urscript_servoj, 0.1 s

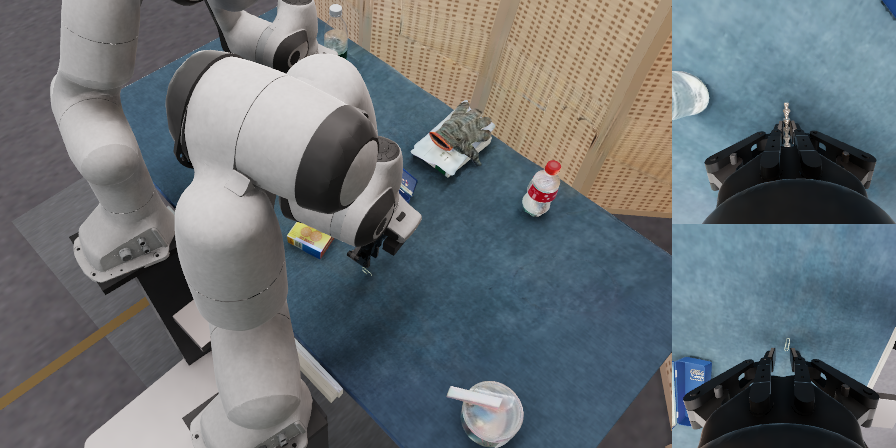R joints -25 1 44 -164 -4 165 53, 330 -129 54, 0 0 -100, -97 -26 0, 24. L joints -9 23 16 -137 -16 158 24, 490 321 24, -1 0 -100, -76 -65 0, 11. Camera -108 -572 1064, 35 45 -82, 78 -62 0
servoj([-0.4380, 0.0233, 0.7721, -2.8705, -0.0673, 2.8861, 0.9201]) # right
rq_move(183) # right
servoj([-0.1658, 0.3951, 0.2763, -2.3883, -0.2784, 2.7517, 0.4200]) # left
rq_move(221) # left

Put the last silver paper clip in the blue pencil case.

servoj([-0.4050, 0.1102, 0.6534, -2.8761, -0.3504, 2.9511, 1.2359]) # right
rq_move(254) # left
